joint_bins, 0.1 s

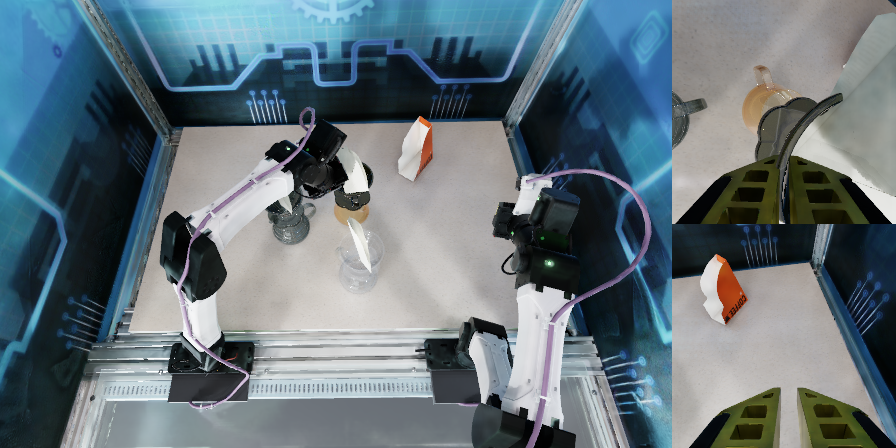R joints -18 43 53 -45 -6 -5, 247 -368 270, 80 -16 -57, -18 -98 1, 9. L joints -39 109 103 -52 -3 -58, 375 3 201, 43 -28 -86, 23 -89 40, 5. Camera -157 -12 941, 49 2 -87, -1 -100 -2

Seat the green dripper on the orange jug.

128 128 128 128 128 128 26 130 131 130 130 129 129 0
